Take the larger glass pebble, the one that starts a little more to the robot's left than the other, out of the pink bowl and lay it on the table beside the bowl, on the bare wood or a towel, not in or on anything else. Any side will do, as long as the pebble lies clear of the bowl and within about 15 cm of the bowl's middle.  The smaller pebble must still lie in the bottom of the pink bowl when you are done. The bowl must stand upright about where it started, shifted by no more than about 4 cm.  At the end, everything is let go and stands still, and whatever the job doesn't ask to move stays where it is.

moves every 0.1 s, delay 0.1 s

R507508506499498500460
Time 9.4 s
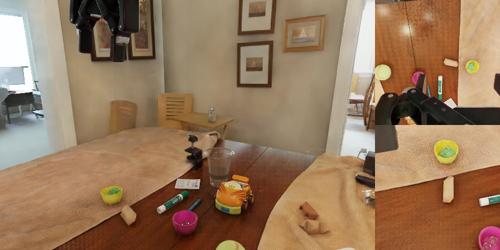C516 R464504356486599507423485562088e375439286

R514517511498497500460
R522527517497494500460
R528533521496493499460
R532536522495492499460
R525525516496494499466
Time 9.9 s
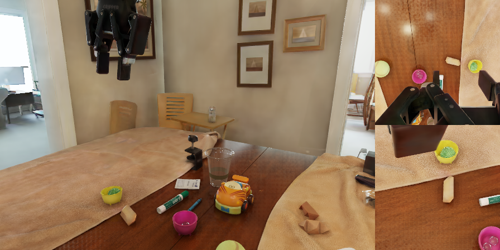C516 R468512361486599505421486560050e380437290

R526524515496494499475
R527524516496493499485
R530527518495492498495
R525520513496493499500
R525524514496493499500
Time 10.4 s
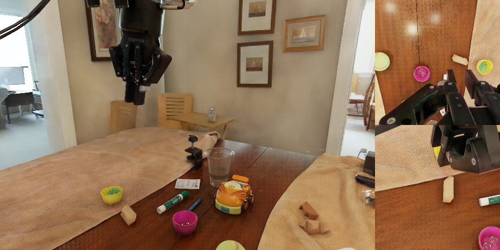C516 R476523367486599499417488555020e389436299

R527526515496493499500
R529531517495492498500
R524523513496494499500
R524526513496494499500
R525529514496493499500
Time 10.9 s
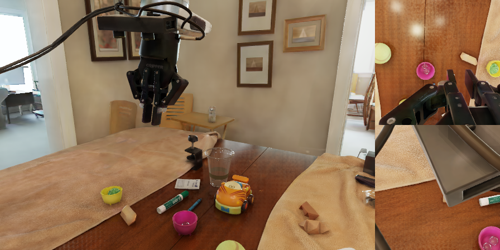C516 R482535372486599494413491549020e398436308

R526534515496492498500
R521525512496493498500
R521528512496493498500
R521530513496493498500
R523536514496492499500
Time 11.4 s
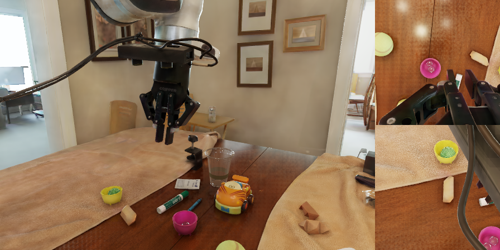C516 R488546376487599490410493544020e406438317

R519527511496494499500
R519530511496493499500
R519533511496493498500
R519538512496492498500
R516529509496493499500
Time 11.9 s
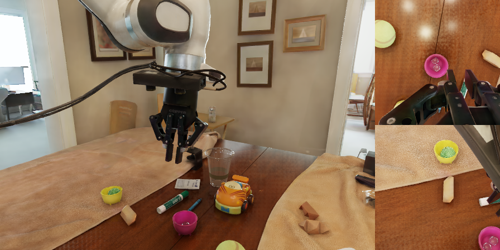C516 R492558378488598485408495538020e412441324

R515532509496493499500
R516534509496493499500
R516540509496492498500
R513530508497493499500
R512531507497493499500
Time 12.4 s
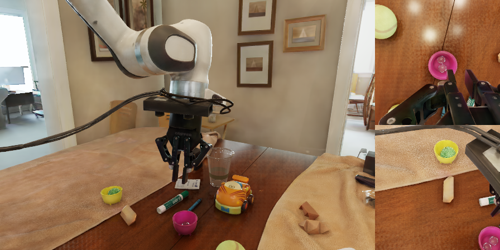C516 R495573381490597480405497531020e420447333

R511528507497494499500
R511527506497494498500
R509519505498495499500
R509517505498495499500
R508514504498496499500
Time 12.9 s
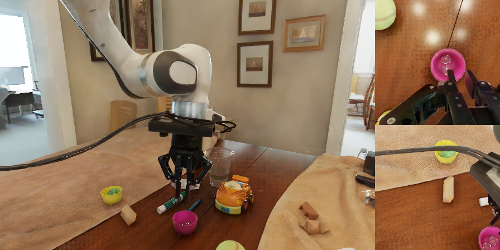C516 R497584382491597476404498526020e424452338

R508513504499496499500
R507512504499496499500
R507510504499496499500
R507509504499496499500
R507509504499497499500
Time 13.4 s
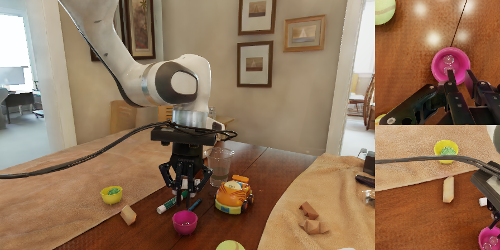C516 R497589382492596474403498524020e426454341

R507506504499497499500
R506505504499497499500
R506504504499497499500
R506503504
R506502503
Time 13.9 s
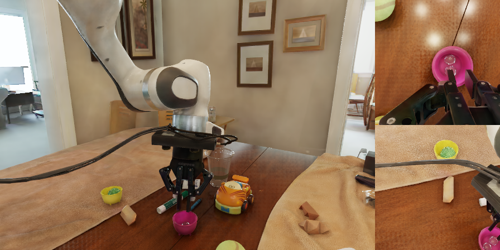C516 R497591382492596473402499522020e427455342

R506500503
R506500503
R506499503
R506499503
R505500503
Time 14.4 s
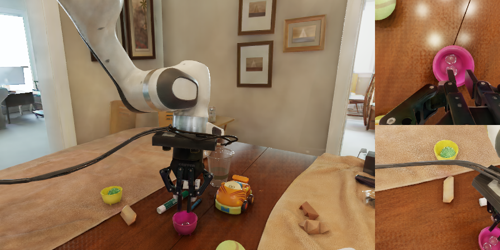C516 R497591382493596473402499522020e427456342

R503500502
hold
hold
hold
hold
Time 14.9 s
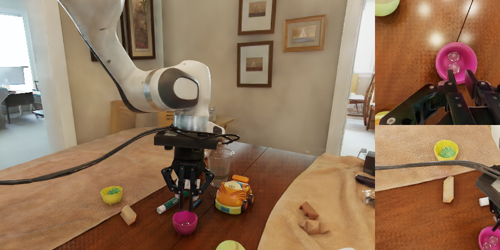C516 R499591383494596472402500520020e428456343

hold
R500500496
R499501493
R499501492
R498503490501499500500
R497504489
R496504489
R495504489
R495505489500499500500
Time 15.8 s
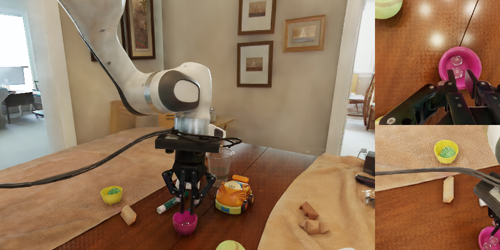C516 R499593381494596473402500519020e428456342

R495504490
R496506491
R496507491
R497507492501499500500
R497508493
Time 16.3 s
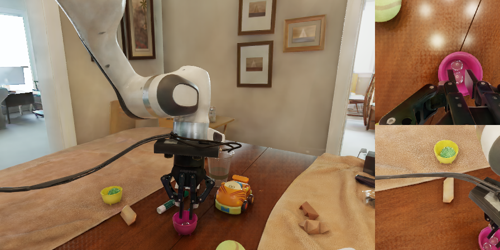C516 R499595379495596472402500518020e428456342

R497509495
R497508496
R498508498
R498508499
R498507500
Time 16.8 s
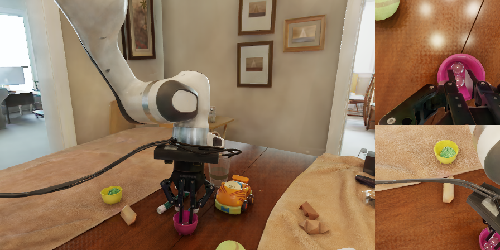C516 R499598379495596473401500517020e429457343

R499507502
R499507503
R500507504
R500507505
R501508506
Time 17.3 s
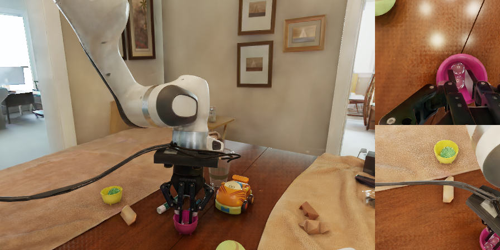C516 R498600379495596473401499517020e430459344

R501507505
R501508506
R500510506
R500510506
R500500500500500500500
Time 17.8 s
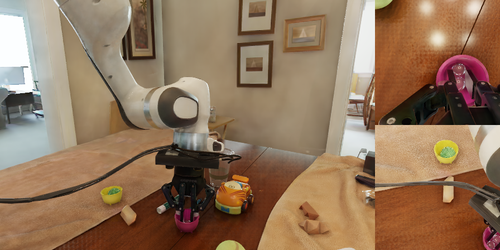C516 R499601381495596473401500516020e431460345

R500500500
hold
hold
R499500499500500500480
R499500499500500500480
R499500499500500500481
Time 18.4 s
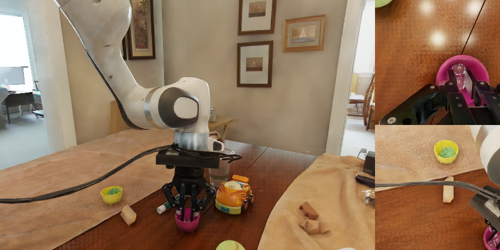C516 R499601381495596473401500516019e431460345

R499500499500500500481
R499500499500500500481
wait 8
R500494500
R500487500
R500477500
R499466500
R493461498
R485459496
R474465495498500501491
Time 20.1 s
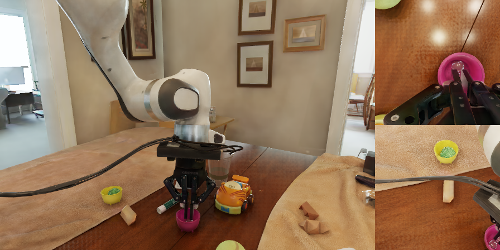C516 R500595382496597474401500516005e429457343

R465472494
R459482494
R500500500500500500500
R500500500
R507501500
